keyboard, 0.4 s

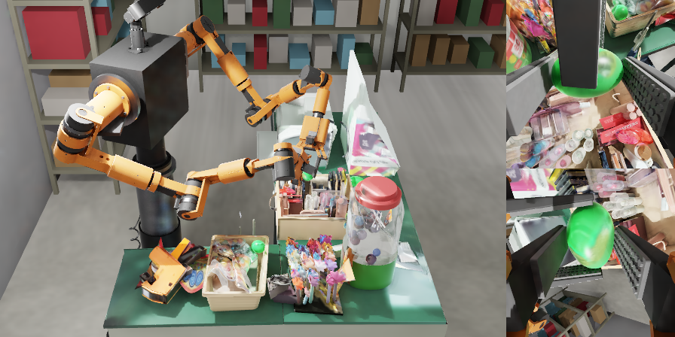R 168 1089 1566, 27 71 65, -37 70 -61, 41. L 170 1096 1575, -24 71 -66, -94 1 34, 56. Camera 1317, 0 56 83, 100 0 0

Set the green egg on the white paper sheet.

R> a4 r7 s7 z10 L> x8
